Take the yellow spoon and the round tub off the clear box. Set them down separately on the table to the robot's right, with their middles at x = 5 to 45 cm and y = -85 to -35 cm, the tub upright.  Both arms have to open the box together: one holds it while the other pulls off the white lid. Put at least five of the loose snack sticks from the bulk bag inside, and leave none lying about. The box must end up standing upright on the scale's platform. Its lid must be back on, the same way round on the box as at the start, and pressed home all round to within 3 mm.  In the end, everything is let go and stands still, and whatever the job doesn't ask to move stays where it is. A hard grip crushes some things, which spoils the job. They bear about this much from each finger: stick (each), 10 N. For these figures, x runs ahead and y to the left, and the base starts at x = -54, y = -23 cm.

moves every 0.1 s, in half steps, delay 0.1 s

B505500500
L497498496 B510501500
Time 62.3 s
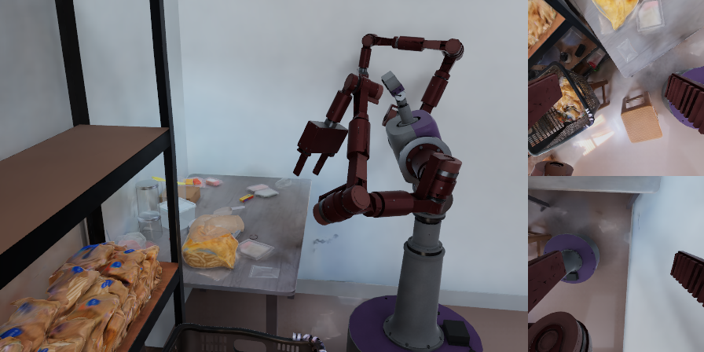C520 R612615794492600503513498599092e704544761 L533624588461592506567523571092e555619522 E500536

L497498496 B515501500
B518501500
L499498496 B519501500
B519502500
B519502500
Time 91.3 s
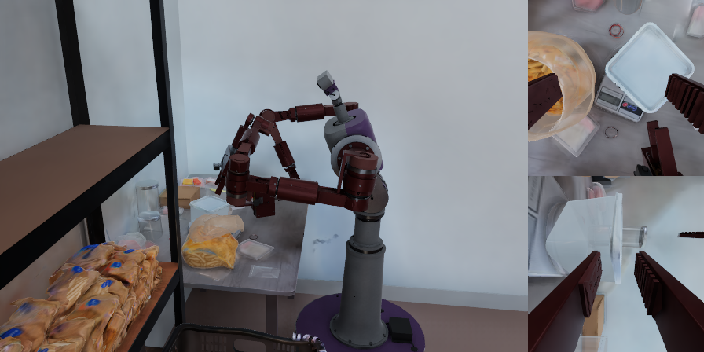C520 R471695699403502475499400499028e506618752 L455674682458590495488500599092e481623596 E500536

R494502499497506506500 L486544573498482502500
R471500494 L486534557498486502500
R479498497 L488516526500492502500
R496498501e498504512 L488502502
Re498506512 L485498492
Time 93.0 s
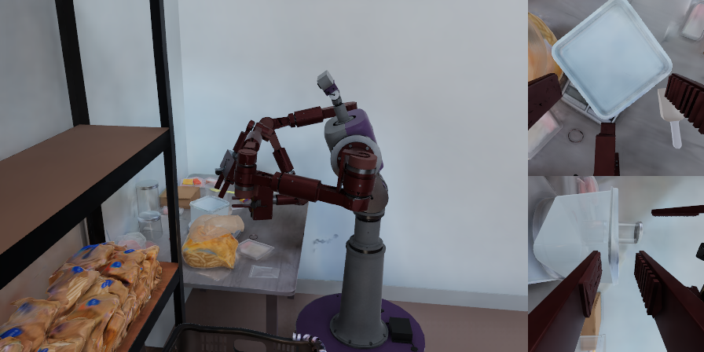C520 R467695698402497480503400501028e505626755 L456685698457589489477500597092e486625616 E500536

R473504492500506500500e498514514 L541562502497506507500
R485502496500502500472e497516521 L514558498
R498500500498500498472 L489554495
R500500500500500500492 L481548495
R500500500500500500492 L479542495
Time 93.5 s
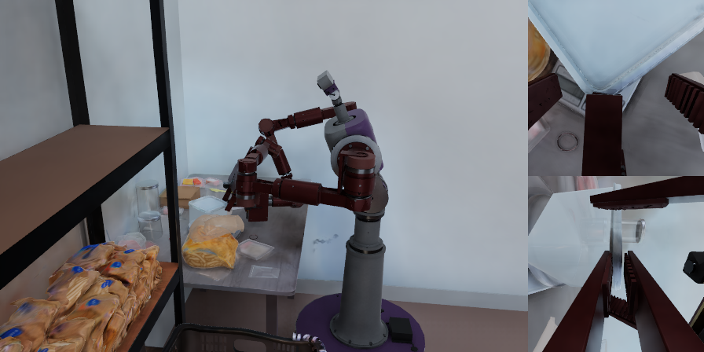C520 R463696697402497483503400501009e504628757 L460700697453588490480501598092e486633615 E500536

R500500500500500500492e500510512 L488522498500500500460
Re499510510 L498506498500500500460
L500500498500500502477
L500500500500500502489
L498500500500500500492
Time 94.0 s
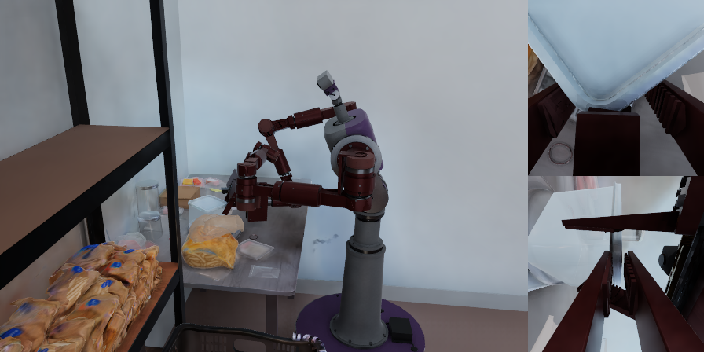C520 R462696698401496484504400501009e504629759 L459705697454588490481501598055e486635615 E500536

L498500500500500500493
L500498500500500500494
L500500500500500500494
R502494500 L500500500500500500489
R504490501500500498492
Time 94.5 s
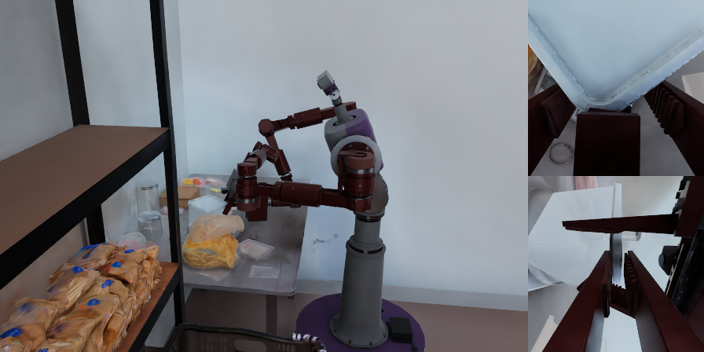C520 R462696698401497484503400501009e504629759 L459705697454588490481501598054e486635615 E500536

R504488501
R504488501500500498492 Le498488498
R504490499e498498516 Le498488498
R502492500500500498492e499502518 L496498499
R502492500
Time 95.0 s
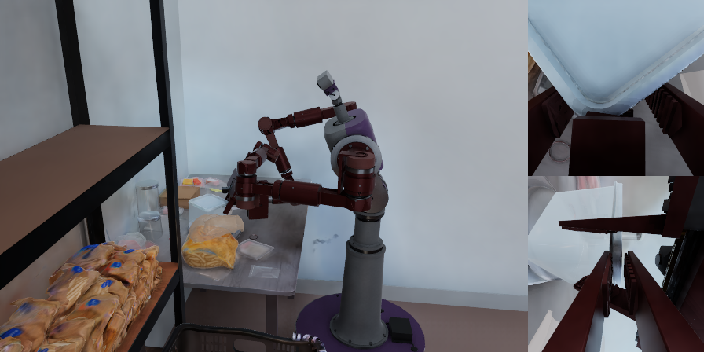C520 R463694698401500484501400499009e504628761 L459705698454588490481501598053e486634615 E500536

R502490500
R502488500 L498498498
R500494500 L500498500500500502492
R496494499 L498500498502500500493
R492492499 L500500498501500496493
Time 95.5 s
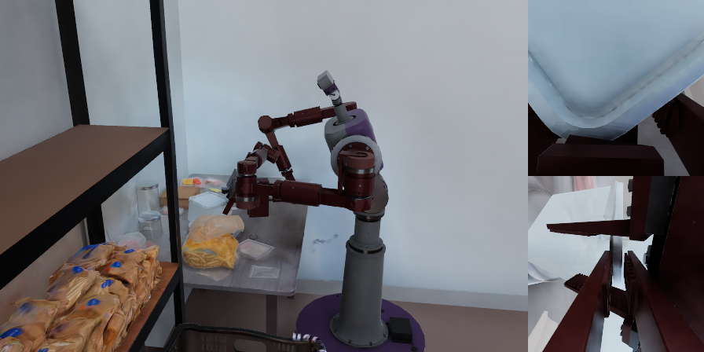C520 R463692698401499484501400500009e504627762 L459705697454588490481501598050e486634615 E500536

R479494497e500496512 L500498500501500496490
R465496495e500496512 L500500502501500496504
R477498497
R494498499
hold
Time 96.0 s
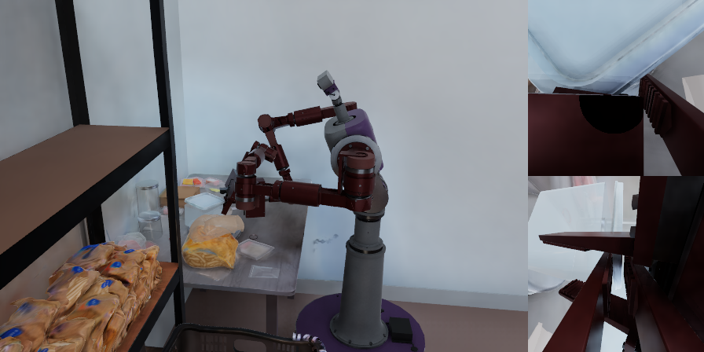C520 R460692696401500483500400501009e504626763 L458705697455589490480501598044e486634614 E500536

hold
hold
hold
L502496500500500500519
L502494500500500500519
L504490501500500500517
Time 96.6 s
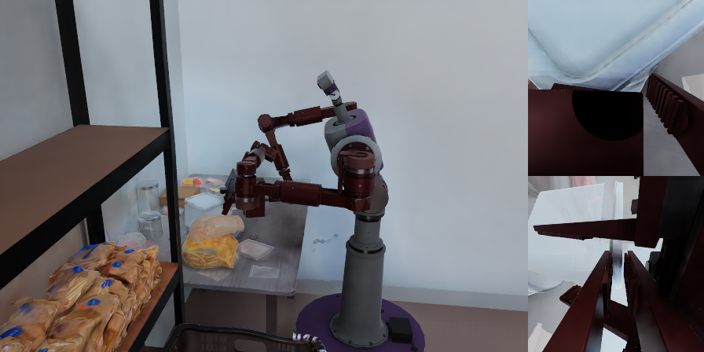C520 R460691696401500483500400501009e504626763 L458705697456589490480501598060e486634614 E500536

L506486501500500500512
L519460503500500500508
L531436508500500500505
L534420495500504500500
L534414481500510500500
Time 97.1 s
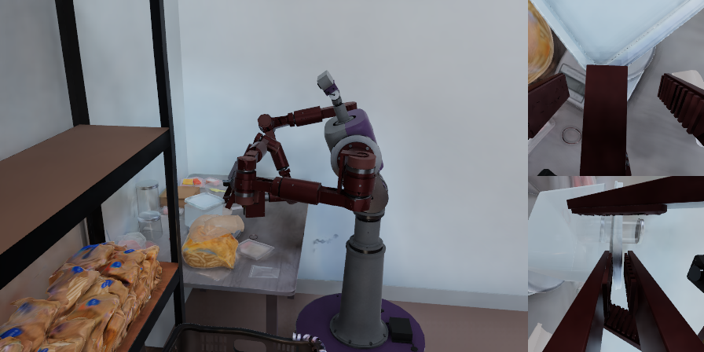C520 R460691696401500483500400501009e504626763 L463694697456589491481501598079e485630612 E500536

L510444442500520500488
Re499508510 L487472411500528498488
R508484525e499490524 L477484396500530498483
R515472548 L477486396502530498486
R519478578 L477486394502530498482
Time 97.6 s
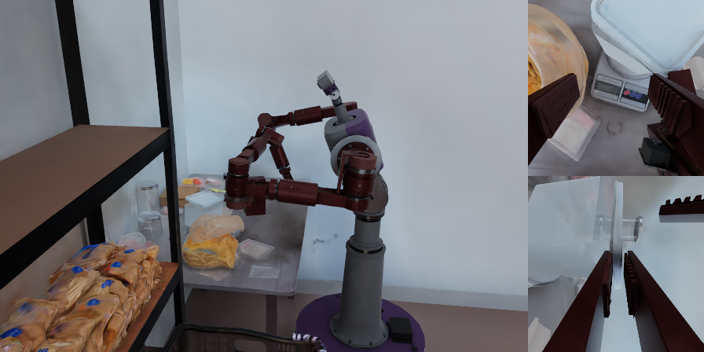C520 R461689699401500483500400501009e504624767 L463683678457590500505502600059e481625589 E500536

R521488602500500502492 L479486394500530500485
R520492608501502504492 L479488396500528500482
R519492606501502504492e511474549 L477488394500528498485
R519492606e513470547 L478492402500528498482
R519492606501500504492 L474500407502526498486e546542384
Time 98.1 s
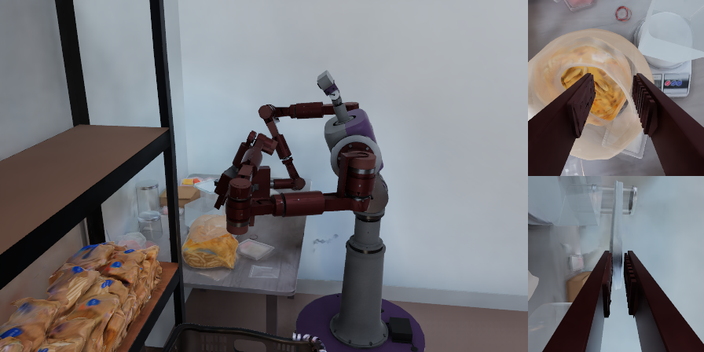C520 R466686726401498484502400501009e506617782 L458680651460591513535502594028e484630554 E500536

R517494590 L474524445502514498494e531548437
R514496571 L478546487
R507498537 L490528501
R503498508 L498506502
hold
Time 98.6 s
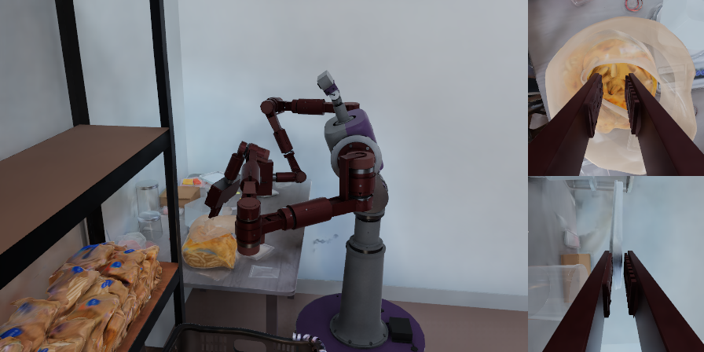C520 R469685744401496484504400500009e509613792 L453685641463591517543500590019e490638540 E500536

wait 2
L492518503
L485538508
L481544509
L483542508
L489530508e501530508
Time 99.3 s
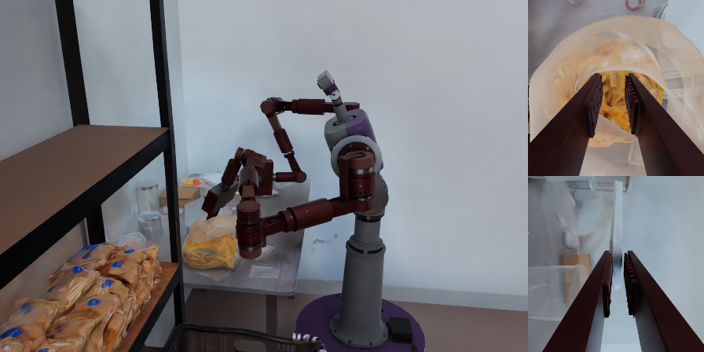C520 R469685744401496484504400501009e509613792 L450692643462591518542500591018e490640541 E500536

L493522505e501530508
L494520503
L492518503
L494512503500502500489
L500504502500502500489
